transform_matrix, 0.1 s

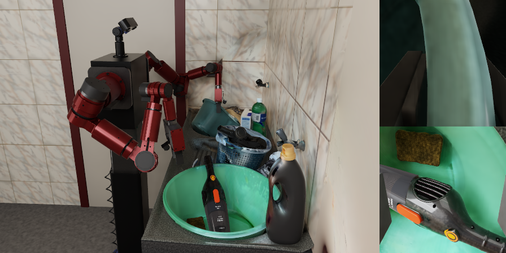R 327 -382 249, 14 3 -99, -36 93 -2, 54. L 476 477 182, 5 -23 -97, -1 -97 23, 14. Camera 490 -1494 791, -10 93 -34, 99 10 0
right matrix: -0.923 -0.359 0.137 0.327 -0.359 0.933 0.027 -0.382 -0.138 -0.024 -0.990 0.249; gripper: 0.054
left matrix: 0.999 -0.013 0.049 0.476 -0.002 -0.974 -0.226 0.477 0.050 0.226 -0.973 0.182; gripper: 0.014

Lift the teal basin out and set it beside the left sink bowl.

right matrix: -0.924 -0.358 0.137 0.327 -0.358 0.933 0.026 -0.381 -0.137 -0.025 -0.990 0.249
left gripper: 0.000
